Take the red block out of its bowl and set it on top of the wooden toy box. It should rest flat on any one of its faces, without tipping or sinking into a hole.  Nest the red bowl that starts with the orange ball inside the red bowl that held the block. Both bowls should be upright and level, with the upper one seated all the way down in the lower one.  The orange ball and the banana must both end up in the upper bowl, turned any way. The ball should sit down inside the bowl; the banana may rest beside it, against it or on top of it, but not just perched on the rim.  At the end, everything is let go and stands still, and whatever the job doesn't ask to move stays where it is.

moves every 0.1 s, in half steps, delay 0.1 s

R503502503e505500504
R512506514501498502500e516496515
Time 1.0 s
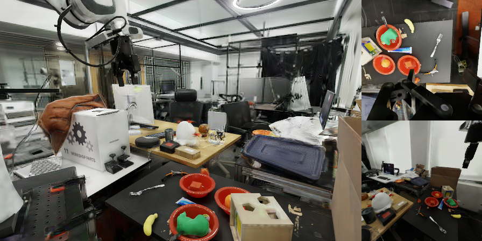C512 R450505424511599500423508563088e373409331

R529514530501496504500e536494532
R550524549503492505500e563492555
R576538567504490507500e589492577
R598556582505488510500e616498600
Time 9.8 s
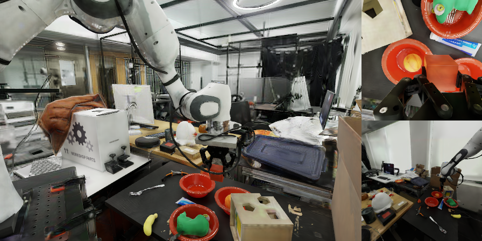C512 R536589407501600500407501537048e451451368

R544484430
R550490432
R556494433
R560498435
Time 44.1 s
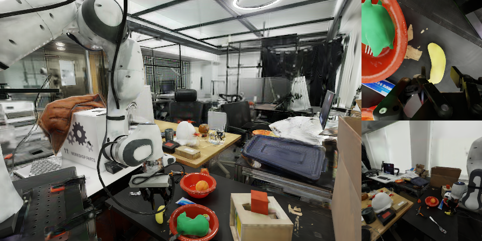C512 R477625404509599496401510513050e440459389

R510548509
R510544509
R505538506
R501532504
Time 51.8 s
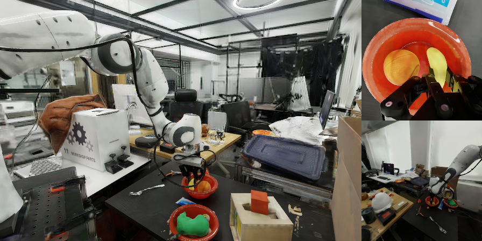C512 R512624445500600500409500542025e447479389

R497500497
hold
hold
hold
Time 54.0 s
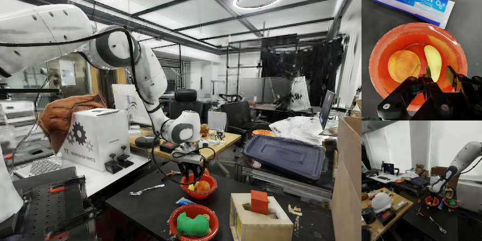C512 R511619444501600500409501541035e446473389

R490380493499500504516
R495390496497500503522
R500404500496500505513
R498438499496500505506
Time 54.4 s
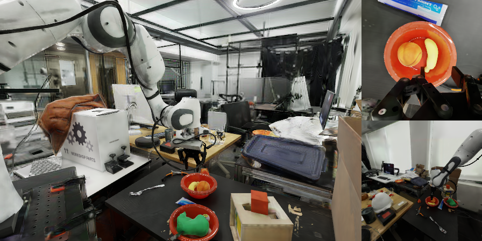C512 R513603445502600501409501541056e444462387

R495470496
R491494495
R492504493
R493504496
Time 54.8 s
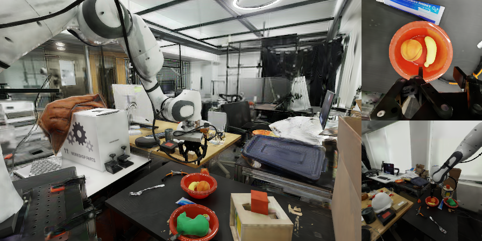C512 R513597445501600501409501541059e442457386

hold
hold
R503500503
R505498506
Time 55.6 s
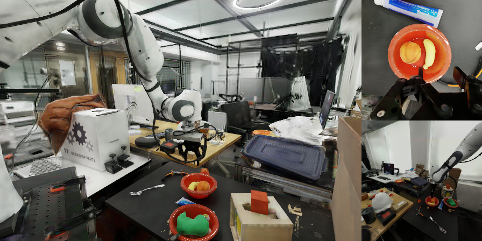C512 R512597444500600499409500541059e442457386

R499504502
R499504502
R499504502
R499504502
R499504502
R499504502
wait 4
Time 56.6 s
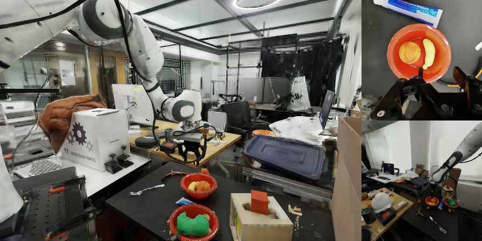C512 R512597444499600499409500541059e443457386

hold
hold
hold
hold
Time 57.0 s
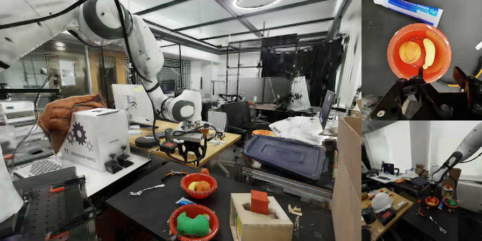C512 R512597445499600500409500541059e443458386

hold
hold
hold
hold
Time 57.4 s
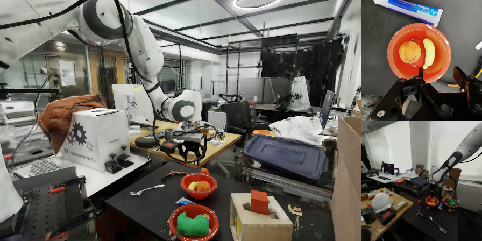C512 R512597445499600500409500541059e443458386

hold
hold
hold
hold
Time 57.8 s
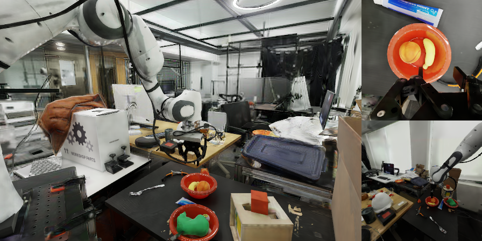C512 R512597445499600500409500541059e443458386

done
